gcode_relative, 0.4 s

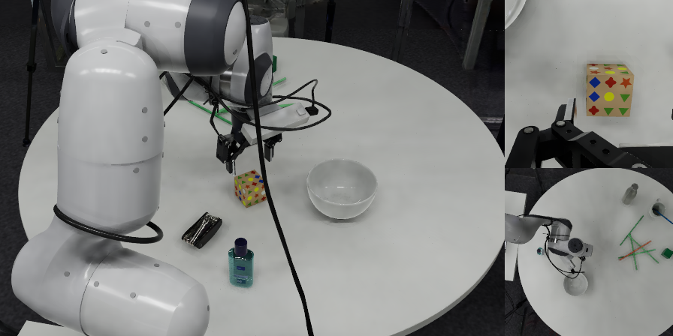R 554 -62 102, -1 -2 -100, -68 73 -1, 88. Camera -400 -254 910, 75 15 -64, 19 -98 0

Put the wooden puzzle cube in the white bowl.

G91 G1 X-0.3 Y0.2 Z0.4
